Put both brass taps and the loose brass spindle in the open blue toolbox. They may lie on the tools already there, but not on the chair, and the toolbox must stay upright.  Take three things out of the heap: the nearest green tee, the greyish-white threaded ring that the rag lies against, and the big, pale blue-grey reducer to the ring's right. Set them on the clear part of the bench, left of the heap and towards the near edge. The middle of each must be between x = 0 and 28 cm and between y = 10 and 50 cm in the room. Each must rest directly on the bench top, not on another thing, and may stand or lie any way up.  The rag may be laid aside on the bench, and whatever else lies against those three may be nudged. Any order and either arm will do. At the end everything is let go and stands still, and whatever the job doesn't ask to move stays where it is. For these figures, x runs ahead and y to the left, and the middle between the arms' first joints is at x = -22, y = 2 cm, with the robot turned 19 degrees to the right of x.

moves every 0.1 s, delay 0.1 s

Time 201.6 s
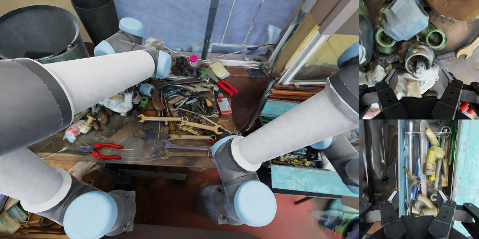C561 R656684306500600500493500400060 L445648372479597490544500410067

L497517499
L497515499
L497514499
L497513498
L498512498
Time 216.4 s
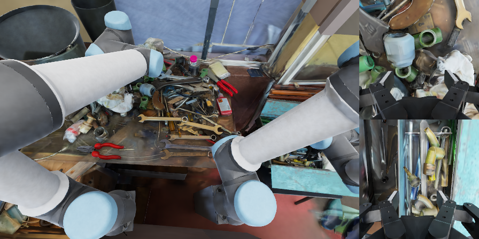C561 R656684306500600500493500400060 L450644381497600502451500413078

L520508521498502498500
L511506510
L505505504
L502504502
L501504500
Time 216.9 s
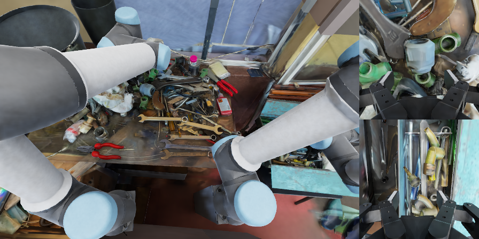C561 R656684306500600500493500400060 L457646388500600501449500414078

L501503500
L500502500
hold
hold
hold
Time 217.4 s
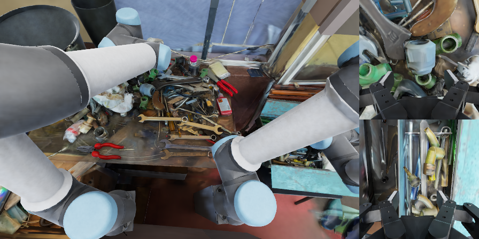C561 R656684306500600500493500400060 L457646388500600500449500414078

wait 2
L499505499
L498511499
L497517499
L497522498500499500500
L496523498
L496523498
L496521498
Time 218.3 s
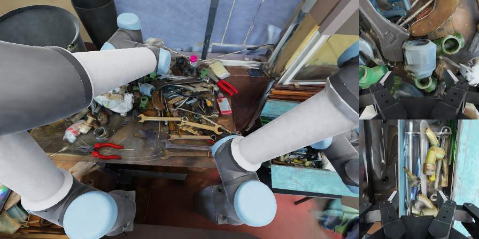C561 R656684306500600500493500400060 L457651388500600500449500414078

L496520499500498500500
L496518499
L497517499
L498515499
L498514499
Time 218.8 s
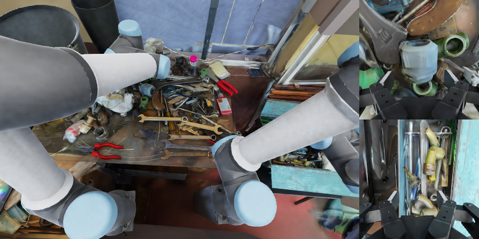C561 R656684306500600500493500400060 L456657387500600500450500413078

L498513499
L498512499
L498511499
L498510499
L498509499
